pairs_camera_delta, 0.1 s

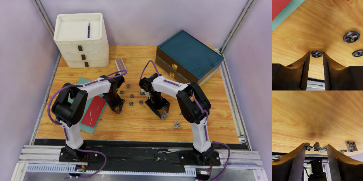R 150 131 997, 22 61 76, 81 -55 21, 45. L -108 112 1030, 2 50 87, 83 -49 26, 24. Camera 957, -1 -51 -86

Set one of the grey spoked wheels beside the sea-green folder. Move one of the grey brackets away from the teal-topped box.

R: grip=-7 | L: position x=+0 y=-1 z=+0 rotation rx=-0.3 ry=-0.4 rz=+0.3 grip=-7
